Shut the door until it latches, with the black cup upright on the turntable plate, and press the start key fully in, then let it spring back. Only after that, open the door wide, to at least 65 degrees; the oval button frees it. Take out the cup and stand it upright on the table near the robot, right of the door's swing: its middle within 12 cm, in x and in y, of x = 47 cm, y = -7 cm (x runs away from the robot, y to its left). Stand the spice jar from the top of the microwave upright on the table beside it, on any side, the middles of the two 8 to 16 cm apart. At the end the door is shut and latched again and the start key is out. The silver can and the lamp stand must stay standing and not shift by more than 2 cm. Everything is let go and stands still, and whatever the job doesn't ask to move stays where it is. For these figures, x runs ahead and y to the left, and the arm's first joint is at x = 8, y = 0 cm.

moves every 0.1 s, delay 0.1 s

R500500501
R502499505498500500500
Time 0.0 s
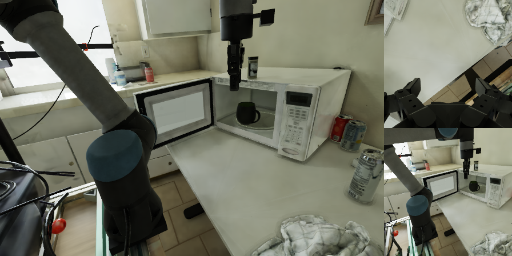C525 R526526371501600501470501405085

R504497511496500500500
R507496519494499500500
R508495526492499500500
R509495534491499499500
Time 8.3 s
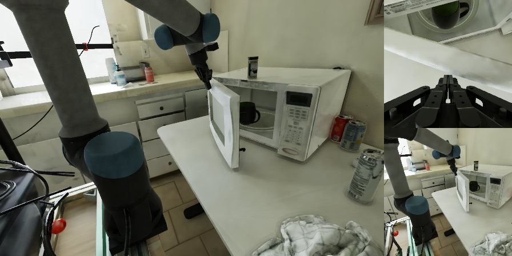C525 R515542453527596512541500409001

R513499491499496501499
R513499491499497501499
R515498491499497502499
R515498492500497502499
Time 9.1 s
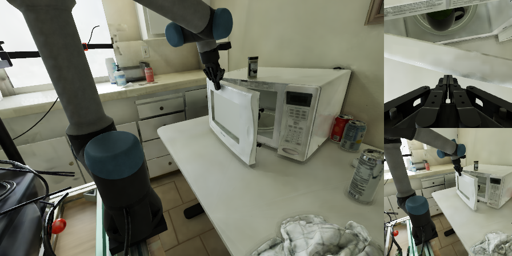C525 R525542447522597513550500413001

R514498494500498501499
R515498494500497501499
R517498494500497502499
R516499494499497502499
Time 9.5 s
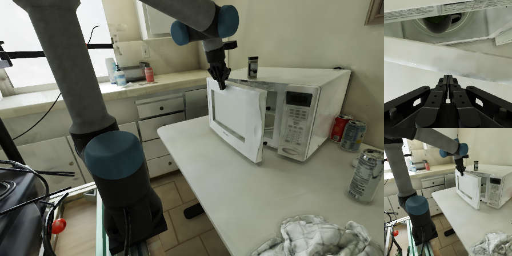C525 R529541444520597513553500415001

R516499494499497501499
R516499494499497501499
R516499495500497501499
R515499495
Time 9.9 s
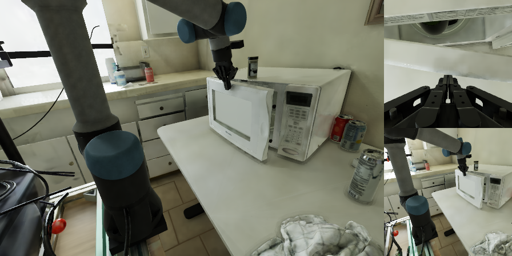C525 R535541442518598512556500417001

R514499497500497501499
R513499498
R513499500499497501499
R511500499
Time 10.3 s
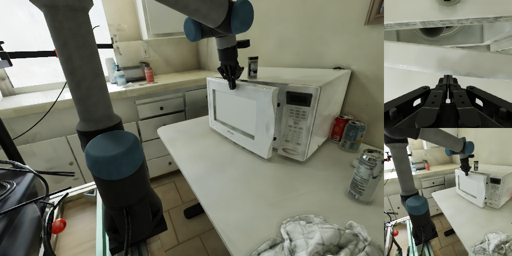C525 R539541441516598512558501419001

R511499500
R509499499500499501499
R509499500
R508500499500498501499
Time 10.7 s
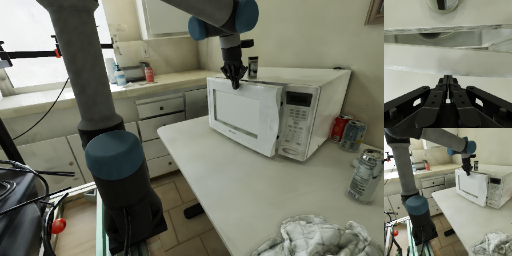C525 R543541441515598512560500420001

R508500500
R507499500
R506499500500499500499
R505499499
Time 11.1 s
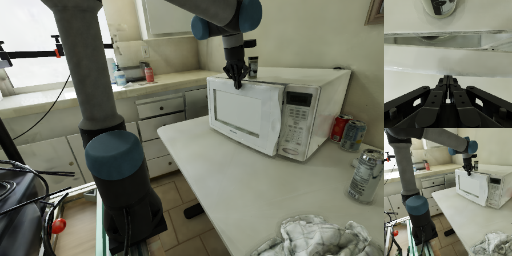C525 R545541441514598512561501421001

R505499499
R505499500
R505499500500499501499
R505499500
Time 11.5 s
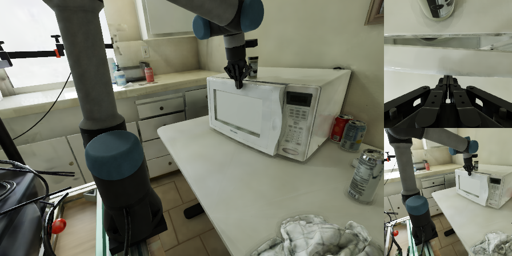C525 R546541441514598512562501421001

R505499499
R505499499
R506499499
R506499500
R507499500500499500499
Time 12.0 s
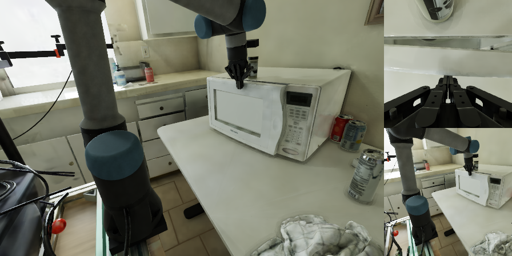C525 R547541441513598512563501422001

R506499499
R507499499
R506499499
R506499499
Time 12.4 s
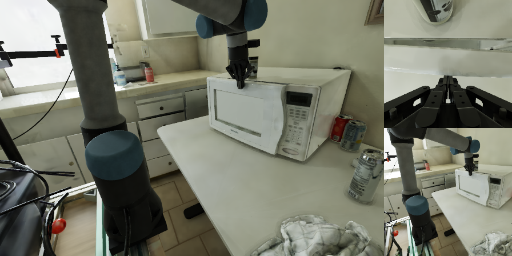C525 R548541441513599512564501423001

R505499499
R505499499
R503499499
R502499500
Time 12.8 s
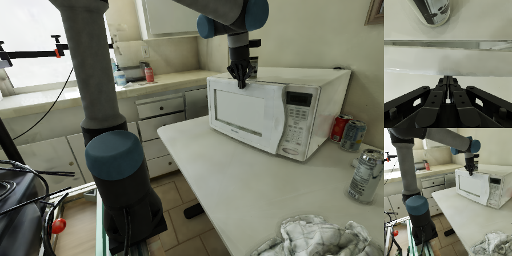C525 R549541441513598512563501423001

R502499500
R502499500
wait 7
R502499501
R503499502
R504499503
R504499503
R504499503
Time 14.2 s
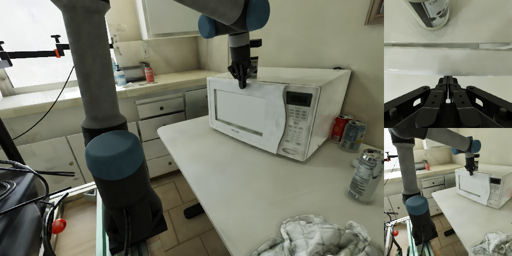C525 R550541441513598512563501423001

R504499503
R503499502
R501499501
hold
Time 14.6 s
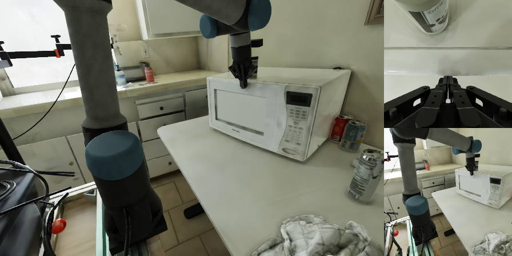C525 R551541442513598512563501423001

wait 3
R496495498502498498499
R493491495504496496499
R490488493506495495499
R490489492506495495499
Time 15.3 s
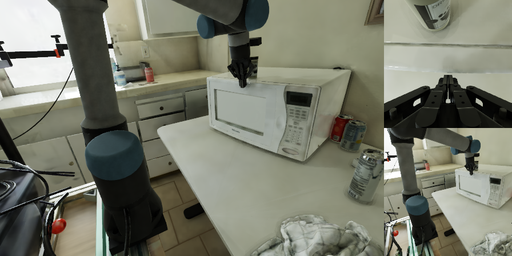C525 R550540441515598515566501425001

R490491493506496496499
R489491493506495496525
R489490493506495496525
R488489492506495495522
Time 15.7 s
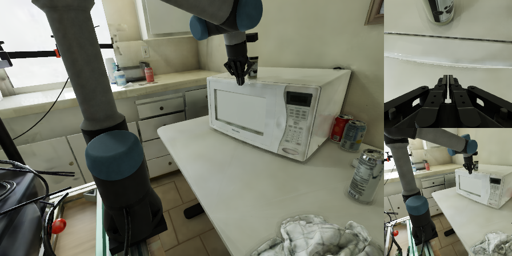C525 R546536438520595523570503429010

R488490492506495495510
R489491493506496496500
R493494496504497498500
R496498499
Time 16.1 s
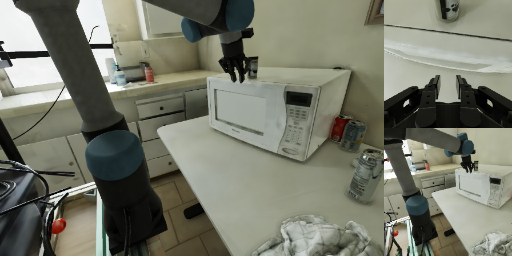C525 R543533435524592531574504433026

R498500500
R498500500
R498500500
R498500500
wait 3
R502505499
R512517496501498500500
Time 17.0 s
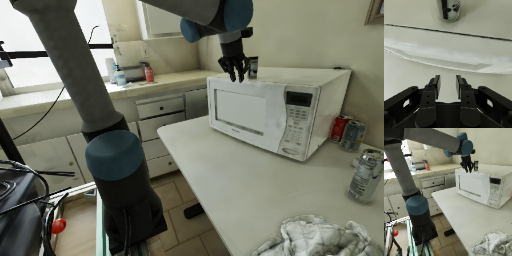C525 R543533435524592532575504433026

R525535492503496500500
R536552485505494500500
R542565477507493500500
R543573467508492499500
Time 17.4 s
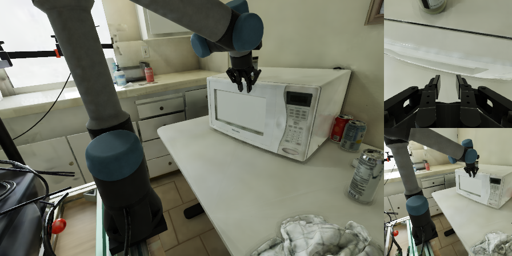C525 R552546431522590538578507438026

R539577460510492497500
R532575454511492494500
R524569451511493492500
R515560451511493490500
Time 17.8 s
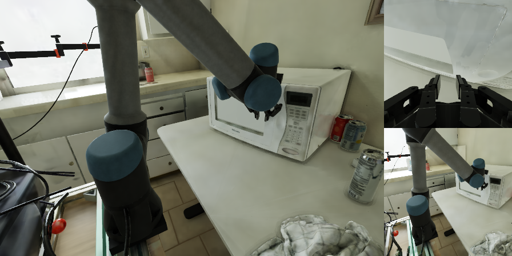C525 R565573417522583551585510447026

R507549454510495490500
R501538460509496489500
R498528467507497490500
R496519476506498492500
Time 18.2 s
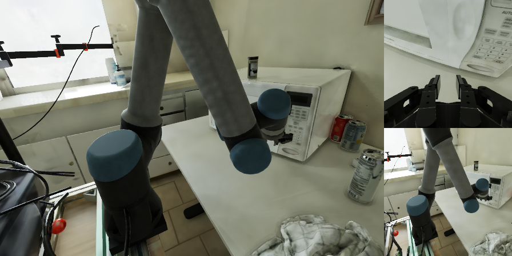C525 R568590401529573562589504454026

R497510485504499495500
R499505493
R500502498
hold
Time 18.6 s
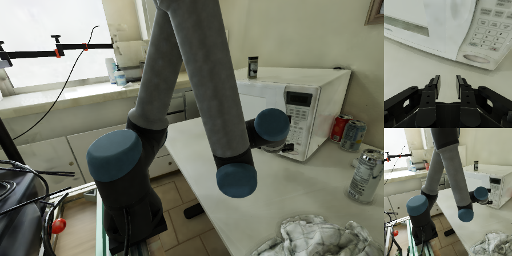C525 R567594396532568566590501456026

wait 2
R513501509
R536502528
R544502537
R528502526
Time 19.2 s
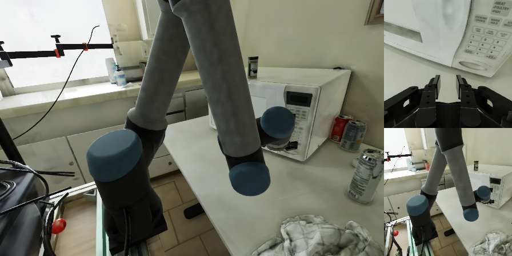C525 R574594401532568566590501456026

R508501508
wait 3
R501500501
R502500502
R503500503
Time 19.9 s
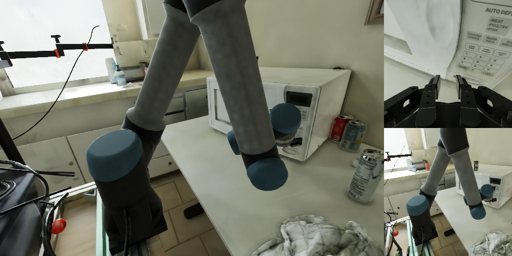C525 R579594405532568566590501456026

R502501503
R502500502
R502500502
R503500502
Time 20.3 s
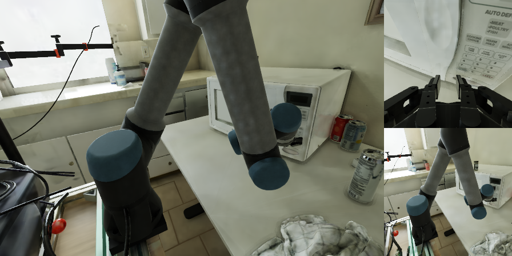C525 R580594406532568566590501456026

R503500502
R502500502
R502500502
R502500502
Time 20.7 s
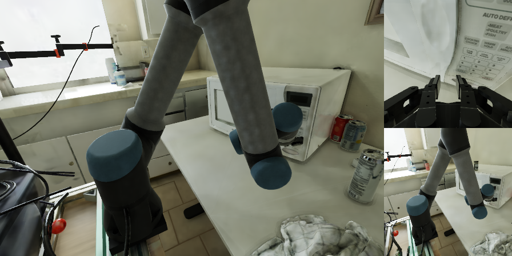C525 R581594407532568566590501456026

R502500502
R502500502
R502500502
R502500502
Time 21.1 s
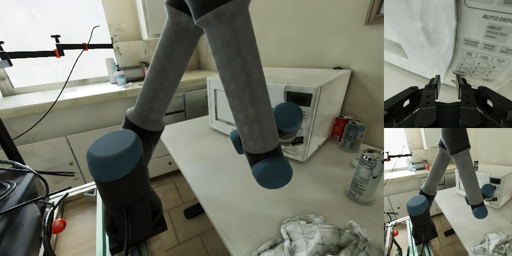C525 R581594407532568566590501455026

R501500502
R501499502
R500499502
R500499502
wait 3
R498502496
R495504491
R493506488
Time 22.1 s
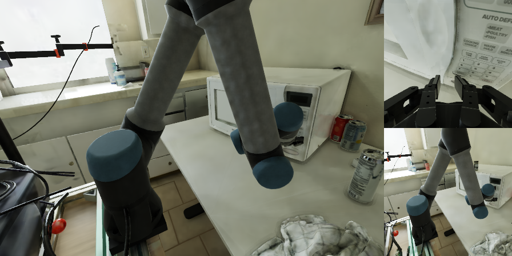C525 R581595407532568566590501456026

R498509489
R503512491
R507514492
R506511493
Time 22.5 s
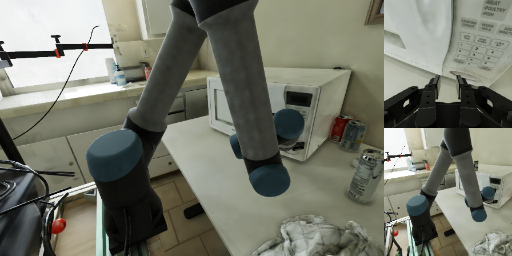C525 R581598404532568566590501456026

R507511494
R509511494
R511513494
R509510495
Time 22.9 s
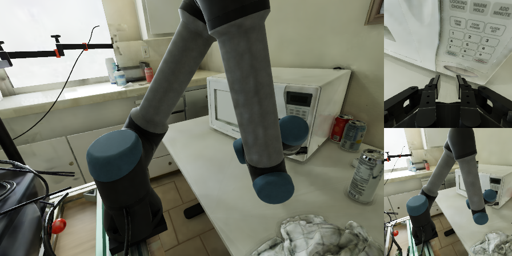C525 R583602402532568566590501456026

R506506498
R505502501
R506500503
R506501503
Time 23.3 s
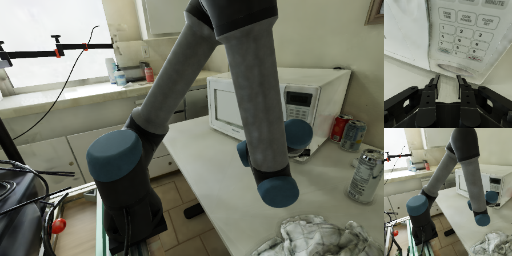C525 R586604402532568566590501456026

R506501503
R506501503
R504501502
hold
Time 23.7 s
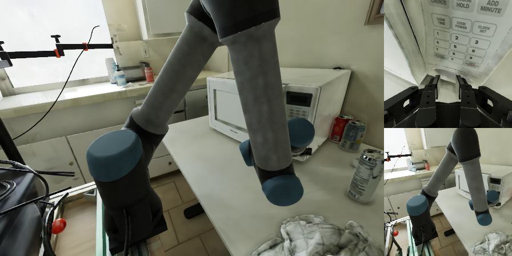C525 R588604403532568566590501456026

R496501496
R492500493
R490500491
R493499492
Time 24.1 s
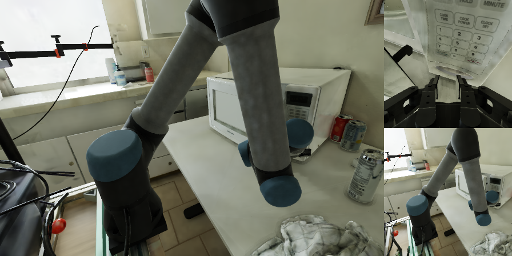C525 R586605402532568566590501456026

R494495492499500500474
R495490491499500500474
R494487489500500500478
R494487489500501500493
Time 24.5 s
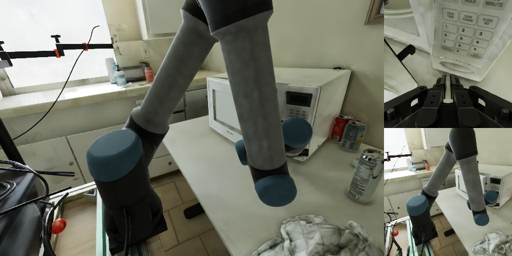C525 R584603400531568566590501456004

R493488489
R493488489
R496492492
R498496495
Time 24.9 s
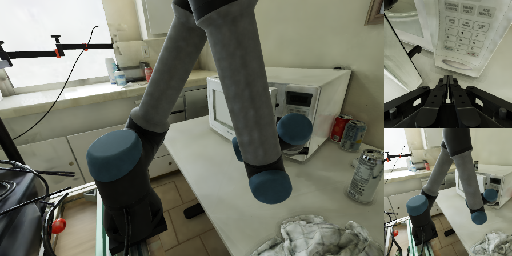C525 R581598397532568566590501455001

hold
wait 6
R502495500
R506482500
R510462500
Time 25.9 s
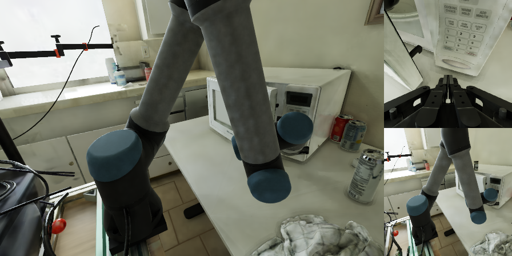C525 R581597396532568565589501455001

R512442501501501499499
R510426502
R505415504
R498409505500501499499
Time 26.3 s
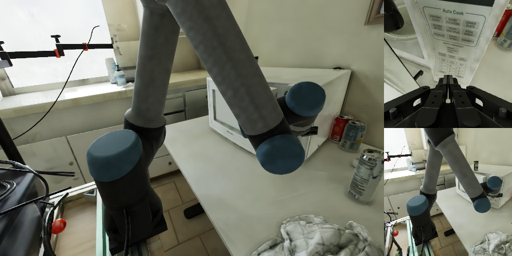C525 R585575396533568566589501454001

R490408506
R483414506501502499499
R479425506
R480442506
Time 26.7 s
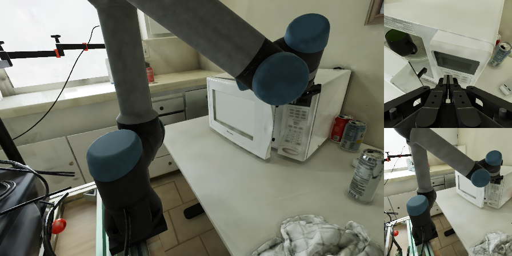C525 R581543397535567566588501453001

R486463505
R493484503
R499496501
hold
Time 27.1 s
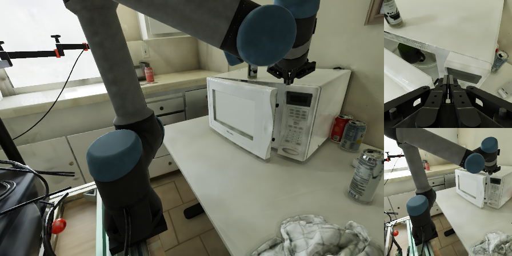C525 R576531399535567566588501453001

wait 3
R500500506496499502499
R500501512492497504499
R500501517490496505499
R500501513492496503499
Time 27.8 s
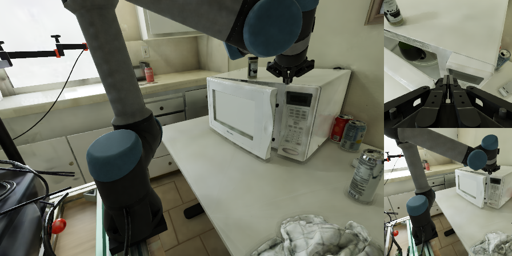C525 R576531401532572562589500454001

R500501513492496503499
R500502513491496504499
R500502516490496505499
R499502513492497503499
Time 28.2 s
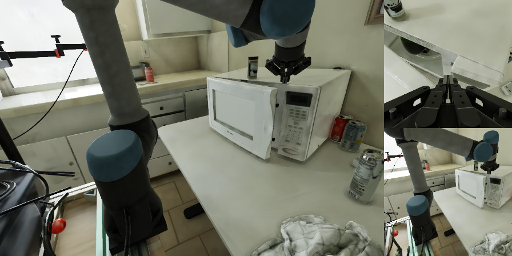C525 R576531406525580555591500459001

R499501513492497503499
R499501514491496504499
R500501516490496505499
R500502513492496504499
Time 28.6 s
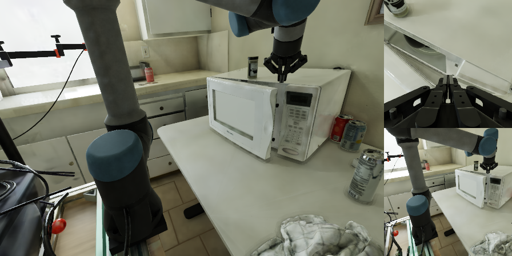C525 R576531411519586547593500463001

R500502513492497503499
R500502514491496504499
R500502516490496504499
R500502513492496504499
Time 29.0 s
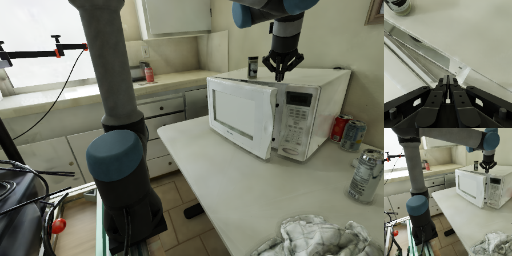C525 R576532416513592537595500468001

R497505511495498502499
R495508510497498501499
R493511510
R493512511498498501499
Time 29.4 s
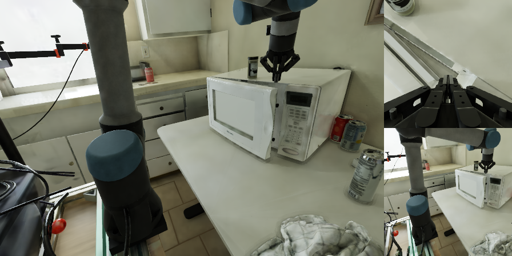C525 R575533420509594532596500471001

R493512511
R494511509498498501499
R494510509
R493509511
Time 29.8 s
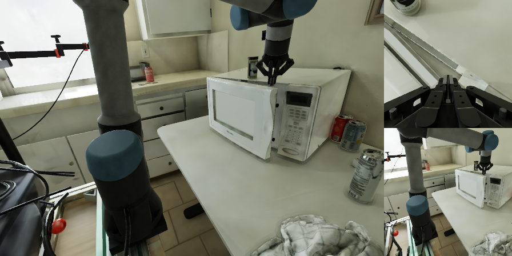C525 R572537424508595530596501473001

R491509513
R491509512
R491510512
R493509510
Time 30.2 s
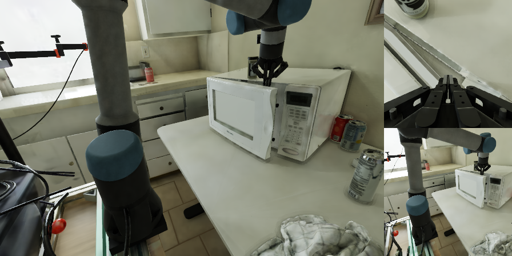C525 R569539428508595530596501473001

R490506508
R487504506500499500499
R484502506
R484501506
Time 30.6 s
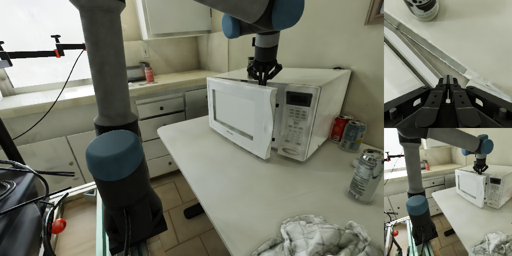C525 R566541431508595530596501473001

R484501506500499500499
R484501506
R485500506500498500499
R485500506
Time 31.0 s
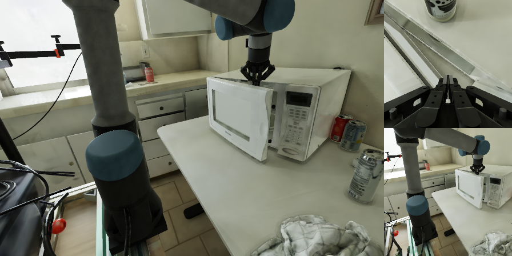C525 R560541433507595530597501475001

R485500506
R484500506501499500499
R484500506
R483500506
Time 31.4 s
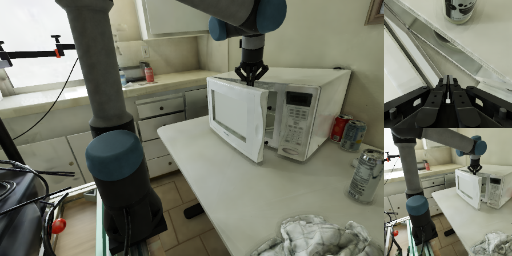C525 R555541435507595531597501476001

R483500506500499499499
R484500506
R485500506501498500499
R485500506
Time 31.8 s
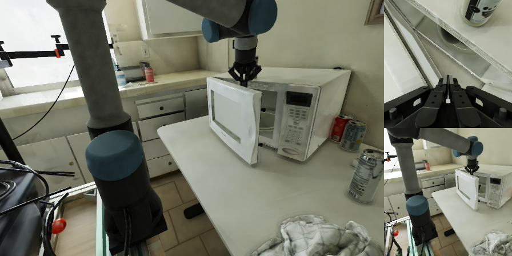C525 R549541438507595531597500477001

R484500506
R483500506501499499499
R483500506
R484500506501498499499
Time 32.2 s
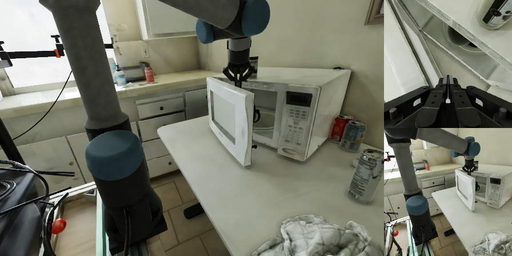C525 R544541440506594532598501479001

R485500506
R485500505
R484500506501499500499
R483501506
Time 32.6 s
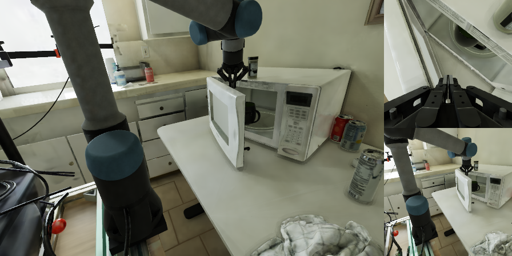C525 R538541442506594533598500480001

R484501506501498500499
R484500506
R484500506502499500499
R484500506
